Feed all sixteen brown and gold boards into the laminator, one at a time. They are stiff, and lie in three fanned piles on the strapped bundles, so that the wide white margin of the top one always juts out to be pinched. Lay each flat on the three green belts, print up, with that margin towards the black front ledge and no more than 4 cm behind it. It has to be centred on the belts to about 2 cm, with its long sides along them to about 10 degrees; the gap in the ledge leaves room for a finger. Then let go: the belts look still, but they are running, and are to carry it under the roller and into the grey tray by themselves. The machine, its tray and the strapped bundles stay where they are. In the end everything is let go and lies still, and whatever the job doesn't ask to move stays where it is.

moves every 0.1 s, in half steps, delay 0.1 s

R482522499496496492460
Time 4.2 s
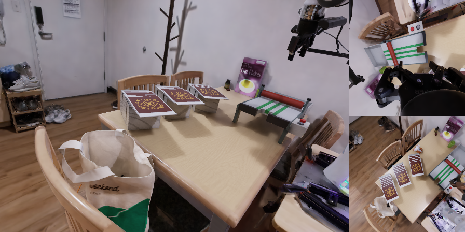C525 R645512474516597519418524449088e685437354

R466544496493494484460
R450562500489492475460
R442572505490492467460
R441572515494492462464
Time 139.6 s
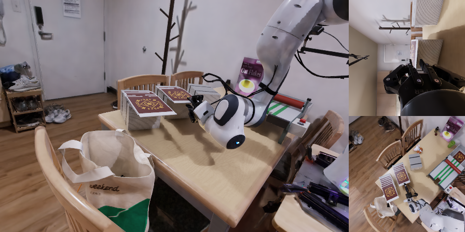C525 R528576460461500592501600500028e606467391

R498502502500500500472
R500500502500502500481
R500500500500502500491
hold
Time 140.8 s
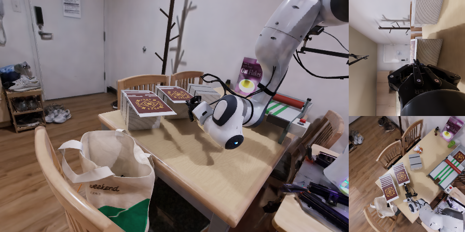C525 R528576461461500592501600500004e605468391

R504488500
R504478500
R508464492
R511450485
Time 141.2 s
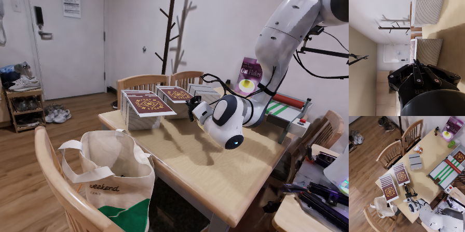C525 R527576460461500592501600500004e606467391

R513454487
R514462491
R516472495
R516480497
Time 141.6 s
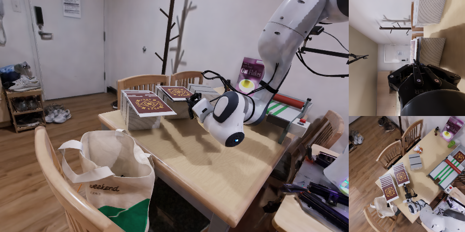C525 R527572459461500592501600500004e607465391

R514484497
R514484497
R512484499
R508488498
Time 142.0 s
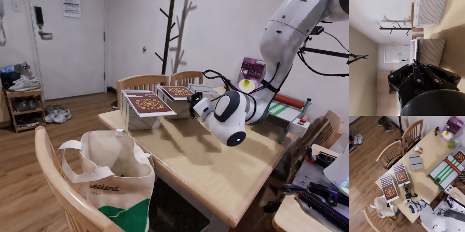C525 R528571459461500592501600500004e608464390

R504492498
hold
hold
R498504500
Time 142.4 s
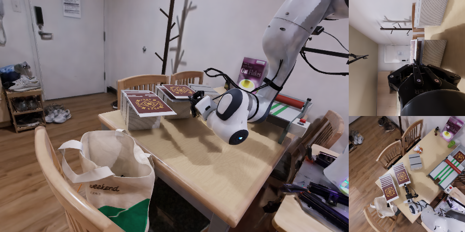C525 R529570459461500592501600500004e609462390

R496504500
R496504500
R496504500
R496504502
